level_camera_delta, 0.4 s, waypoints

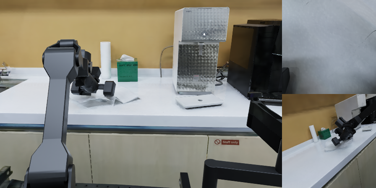R -188 320 971, 18 64 75, 98 -2 -22, 86. Camera 344, 0 31 95, 100 0 0

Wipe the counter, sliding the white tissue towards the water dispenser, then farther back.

R470500502500499501500
